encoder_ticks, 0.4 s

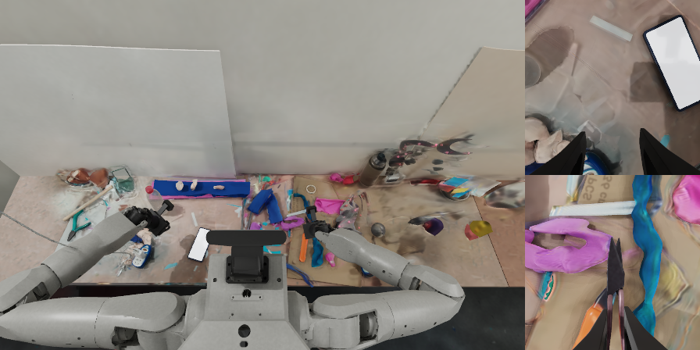R joints -27 -69 65 118 -94 -30 -42, 457 -251 78, 45 12 -88, 23 -97 -1, 13. L joints 56 89 -84 -118 61 45 13, 422 393 169, 25 -22 -94, -66 -75 0, 42. Camera -93 -32 1436, 52 0 -85, 2 -100 1
1739,1263,2784,3394,980,1710,1573,13,2682,3063,1091,703,2745,2557,2195,42

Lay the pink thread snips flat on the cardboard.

1769,1215,2760,3376,901,1810,1528,7,2682,3063,1091,703,2745,2557,2195,44
